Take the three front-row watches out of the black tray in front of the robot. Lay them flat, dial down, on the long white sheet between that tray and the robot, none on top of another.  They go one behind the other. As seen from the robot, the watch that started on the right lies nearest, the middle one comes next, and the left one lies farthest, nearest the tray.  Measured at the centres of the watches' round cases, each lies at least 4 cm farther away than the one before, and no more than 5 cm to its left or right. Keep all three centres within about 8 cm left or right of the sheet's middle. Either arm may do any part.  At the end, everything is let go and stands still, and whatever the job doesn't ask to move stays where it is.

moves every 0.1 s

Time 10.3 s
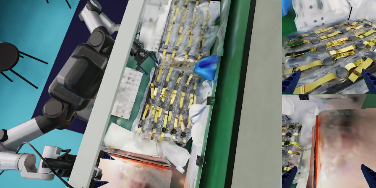C576 R463729213578560480476500403104e346693237 L520788366571526435432501426104e422727436

L501501499e501501500
L505503495499500501500e505506501
L509505490498499503500e510512502
L513507484498500504500e516517503
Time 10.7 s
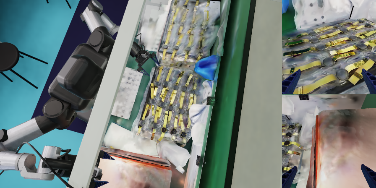C576 R463729213578560480476500403104e346693237 L523790363571528435433498426104e425731437

L515509476497501505500e522522503
L516510470497501506500e527525502
L515512465498502507500e532527501
L513512458499505508500e538527499
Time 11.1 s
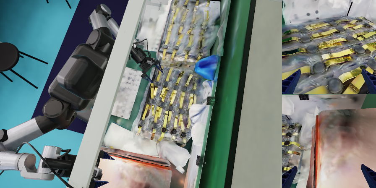C576 R463729213578560480476500403104e346693237 L529795351567533433432489427104e437741437

L510511453500507509500e544526497
L505510451502508510500e546525493
L500510451504510510500e548522490
L495507451505513509500e551517488
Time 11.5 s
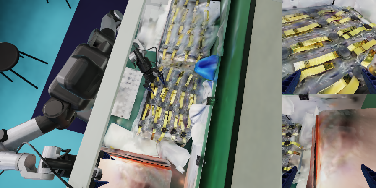C576 R463729213578560480476500403104e346693237 L530800332552546428426481435104e456750434

L490507455508514508500e553512485
L487506461511514507500e552507483
L484503468513515506500e551502481
L483501476514515504500e548497481
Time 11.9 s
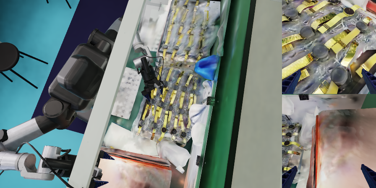C576 R463729213578560480476500403104e346693237 L523804318531563429416483448104e477752427

L484500485515515503500e544493480
L486499493516514502500e540489481
L490498500516513500500e536486482
L492497505516512499500e531485483
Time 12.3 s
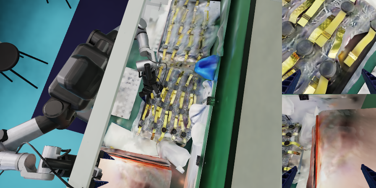C576 R463729213578560480476500403104e346693237 L517804316516579441408491462104e493748419

L496496509515509498500e526485485
L498495510512508498500e520486488
L498495509510506498500e515488491
L500496508508504498500e511491493
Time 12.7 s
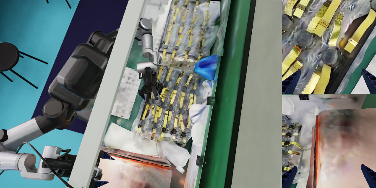C576 R463729213578560480476500403104e346693237 L517802320513588453405498470104e500743415

L500497504504503499500e507494496
L500498501e502497499
hold
hold
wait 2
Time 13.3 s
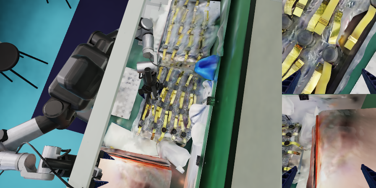C576 R463729213578560480476500403104e346693237 L517802321513589456404500473104e502742414

L501507498500501500460
L501513495500501500460
L502518492500501501464
L502521491500501501483
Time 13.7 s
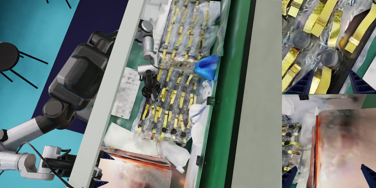C576 R463729213578560480476500403104e346693237 L517807319512589456403500474058e502745412

L503521491500500500493
L502519491
L501515492
L501512494
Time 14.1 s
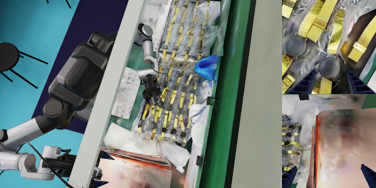C576 R463729213578560480476500403104e346693237 L518814316511589456403500474054e501750408

L501508495
L501506497
L501502498500500500460
L501501499500500500460
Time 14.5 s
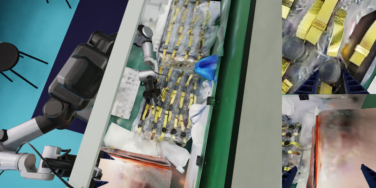C576 R463729213578560480476500403104e346693237 L518816315512589456403500474040e501751407

L500500499500501500460
L500500499500501500464
L500500499500500500464
L500500500500500500464
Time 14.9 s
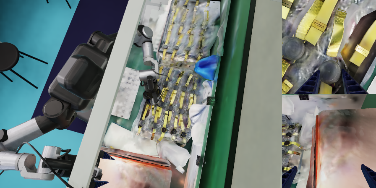C576 R463729213578560480476500403104e346693237 L518816315511589456403500475038e501751407

hold
hold
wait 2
R500502503502498499460 L498486498
R499503505504496498460 L496473496
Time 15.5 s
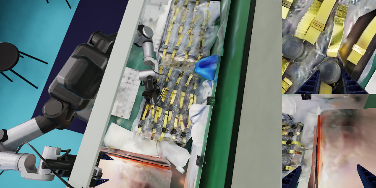C576 R463729215579559483478501402081e346694237 L517813315511590457403499475038e502750407

R499505510509492495460 L494462491497500500490
R500507515512489492465e492525500 L491460489495500502490
R500509520515487491477e493530498 L488457486489499506490
R501508526517485490491 L487454484484498509490
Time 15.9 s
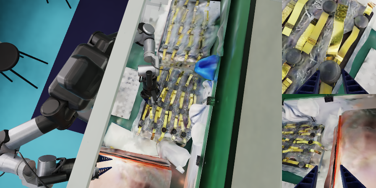C576 R463732223586551509498520402037e343703237 L512796309505584447404489475038e504746408

R503507530517486490500 L487451485482498512490
R504507534516486491500 L486448485480498513490
R506505539515486492500 L487445485479497513490
R508502541515486492500 L486443486479498514490
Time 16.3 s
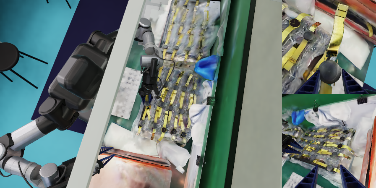C576 R465734236587536534519538410037e344712235 L506777303492568427409466478038e500744415

R511499546515486492500 L488441487479498514490
R513497549514487492500 L490439488479497514490
R514494551513487493500 L491438489479497514490
R515492551513487493500 L492438490479498514490
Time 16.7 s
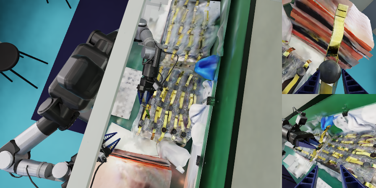C576 R470732255581517555541551424037e349718229 L501751298483540410419442490038e496748417

R517489550512487493500 L493439493479498514490
R517487550512487494500 L495440494480498514490
R517485548511488494500e538530479 L496444496479498514490
R517485545511488494500e542541483 L497447497479498514490
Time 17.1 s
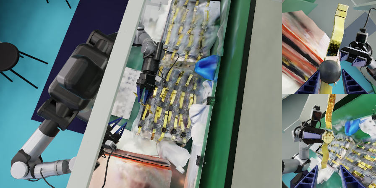C576 R479726277570496572560558445037e364727219 L498723295481502402435425511038e492757413

R517482540510489493500 L499455499481498514490
R517485534509491495500 L499461500481498512490
R514489526506494496500 L500474501487499509490
R511492520503496498500e525517498 L499484501492500506490
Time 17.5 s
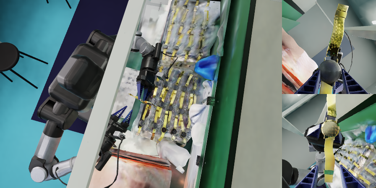C576 R484721289561484578569559458037e379737215 L498710295484479404446420526038e488765408

R506496510e513510500 L500492500496500503490
R502497503 L499497500
hold
hold
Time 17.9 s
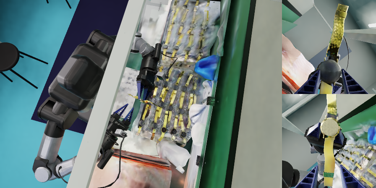C576 R486720292560483578570559460037e383739214 L498708295485475404449419529038e487766407

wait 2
R506498508
R513496517501501501500
R512495522
R511496522
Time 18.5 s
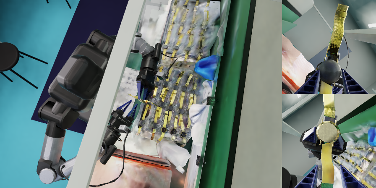C576 R491719297561483577568560459037e389738213 L498708295485475404449419529038e487766407

R509496518
R507497515
R505498511
R503498508
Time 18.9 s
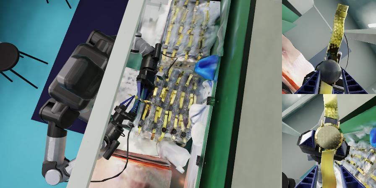C576 R494718303561483577569560459037e396737212 L498708295485475404449419529038e487766407

R501499504500499501463
R500499501500499501463
R500500500500500500478
R500500500500500500486
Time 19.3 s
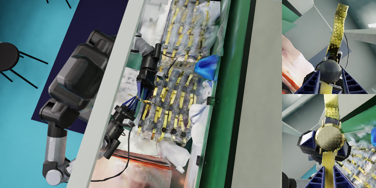C576 R494717303560483578569561460014e397736211 L498708295485475404449419529038e487766407

R500500500500500500486
R500500500500500500486
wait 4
L500501500500500500517
L500501500500500500517
L500500500500500500515
hold
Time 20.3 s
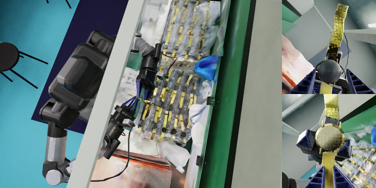C576 R494717303560483578569561460014e396736211 L498708295485475404448419529053e486766407

hold
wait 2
R498504497 L503507512
R496508494 L505513525
R497514495497499500490 L511520530501499500500
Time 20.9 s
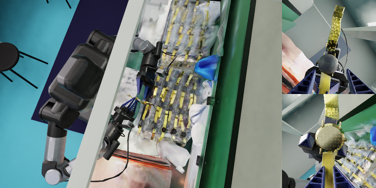C576 R493720302560484578569560460014e395737212 L498712301483475405448420530053e482768409

R498519498493497500490 L512525531502500499500
R499527501486494501490 L514531531506501496500
R499531503481492502490 L516535531509503493500
R499536505478491502490 L517539531513505489500
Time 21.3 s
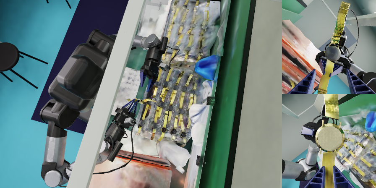C576 R492730303554500584571554455014e397732210 L502723312479484404443422526053e476768412

R498541507477490502490 L518542530516505486500
R497545510477490502490 L517542530517506485500
R495548512477490502490e529489502 L517543529517506485500
R492551515477490502490e531494504 L518544528517506485500
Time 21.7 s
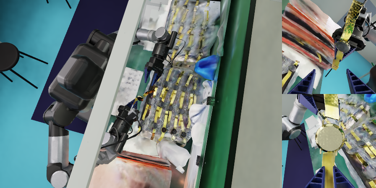C576 R491752307540535585577538449014e410723210 L509744326469517407426433512053e483759418

R490553516478489501490 L518545528517507485500
R487555517477489502490 L517546526518507486500
R485557518477490503490 L517545525518507486500
R482558520477488502490 L516543523517507485500e510472513
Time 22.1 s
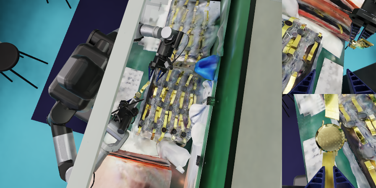C576 R487773312528560575582525449014e424721213 L516761336466544417415447506053e488752420

R479560520477488502490e545514525 L515542522517507485500e508471514
R479558519477489502490e545521531 L513543522519507485500
R477556520478489502490 L513540519518507485500
R478555517478489502490 L511536516517508485500
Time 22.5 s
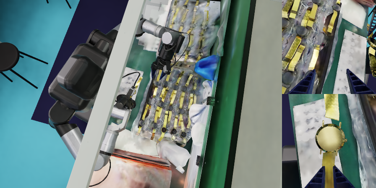C576 R478800321515585551590510458014e445728228 L523780346474574438405470504053e492742424

R478555516477489503490 L510534514517508485500e506480505
R479552514478490502490e534525557 L509530511517508484500e507478504
R481549513479491502490e525528558 L508529511518508484500
R482544511485494502490 L505525507516507486500
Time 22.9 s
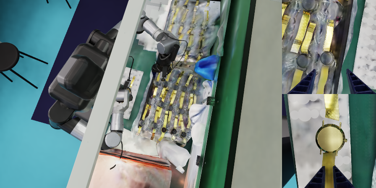C576 R470821327507597525595501469014e458737250 L527793351488591461401490509053e494737424

R485540510490495501490 L504522504514507488500
R488534504494498501490 L502519501509505492500
R492528504 L501517499505503495500
R496516501 L500510499502502498500
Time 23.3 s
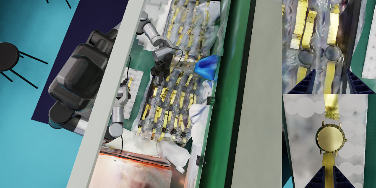C576 R466834329506598517596500471014e459744259 L529801352496596473401500515053e496737423

R497505501e496508500 L499502498
Re497506498
hold
hold
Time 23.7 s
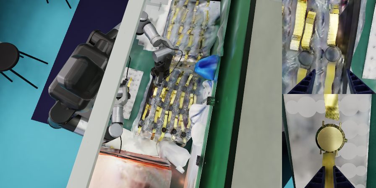C576 R466835329505598517596500471014e458746259 L529801352496596473401500515053e496737422

hold
R500508500 L498512498
R501516500 L496524495
R499519500 L494529494500501500500
R499518501 L495527495
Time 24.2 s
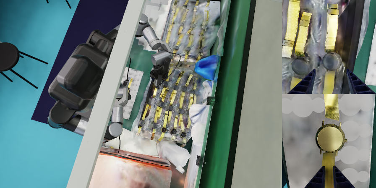C576 R466840329506598518596500471014e457748260 L527809350496596473401501516053e495742421

R498515501e492514502 L497522496
R498512500e492514500 L498518497
R498508501 L500512497
R499505501 L500508498
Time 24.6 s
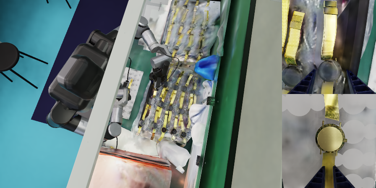C576 R466845329506598517596500471014e455752260 L526816348496596473401500516053e495745419

R499503501500500500514 L501503499500501500460
R499501501500500500512 L501501500500501500460
R499500501500500500510 L501501500500500500460
L500501500500500500463
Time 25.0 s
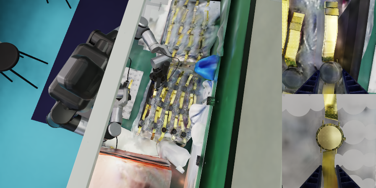C576 R466845329506598517596500471025e455752260 L526816348495596473401500517038e495746419

L500501501501500500463
L500501501501500500463
hold
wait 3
R500487498 L499489499
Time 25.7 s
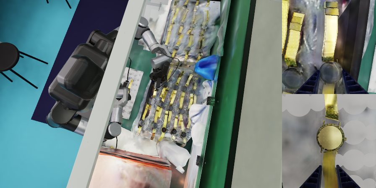C576 R466844329505598517596500471026e455752260 L526816348495596474401499517038e495745419

R500474495 L498476497
R505464490502500499510 L498465491498500500490
R505461487504501499510 L496463489497500500490
R507457484509502498506e488487458 L494460487492500502490
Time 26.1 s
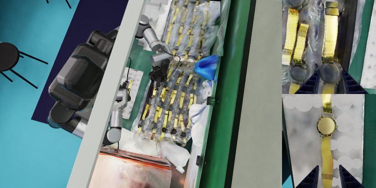C576 R467830325506597522595500470035e454745250 L524803345493595470401498516038e497741420

R507454483513502497500e478488449 L492458484488500504490
R507452480516504497500 L491457484483499507490
R507450481518503496500 L489456483479499509490
R509448480518504495500 L490456484478497510490
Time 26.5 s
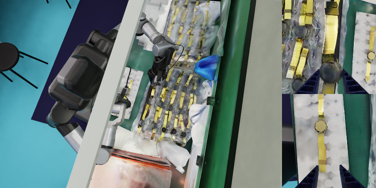C576 R470810316512589543594503466035e441738229 L519785337482582446402490517038e494740423

R510447481518504496500e451483456 L488456483478497510490
R512446482518504496500e450485464 L487455483478498510490
R514446482518505495500 L486455484478498510490
R515445483518505495500 L486455485477498510490
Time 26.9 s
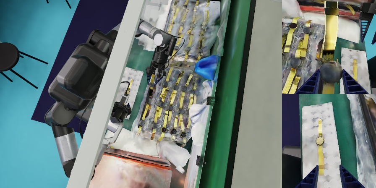C576 R473788310519574565593508463035e423731214 L512766330473557422404481519038e488747424

R515446485518505496500 L485456485477498510490
R517448487517505496500 L486457486478498511490
R517450488517505496500e472501494 L485458488478499511490
R516451491517505496500e477509498 L485461489477499510490
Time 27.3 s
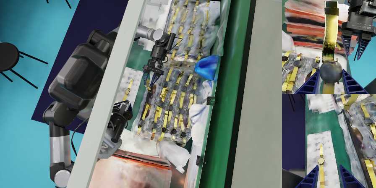C576 R478769306525556579592512462035e410727210 L507750325468528409407473524038e482755422

R516453493517505496500 L485463490477498510490
R515457497516505496500 L485466493478498511490
R515459499516505496500 L486467494478499510490
R513463502516504496500 L488471495477499510490
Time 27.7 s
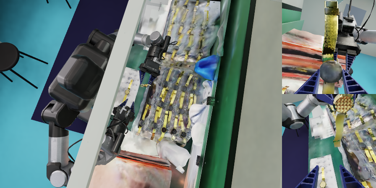C576 R484748306534531589590517460035e405732210 L501734321470487406411468533038e471768415

R513467504516504496500 L488474496477499511490
R511473505515504497500e498524507 L490480498480499510490
R510478506513504497500e500524508 L492483499482499508490
R509485507509503498500 L494488500488500506490
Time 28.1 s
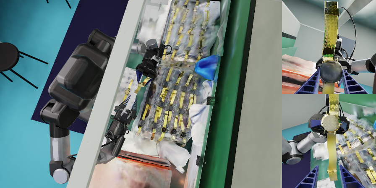C576 R488738308539512591589522459035e404740213 L498726320476458413415466540038e461777405

R506490508505501499500 L495492500493500504490
R503495505 L497495500496500501490e494506490
R501498501 L498498500e498504492
hold
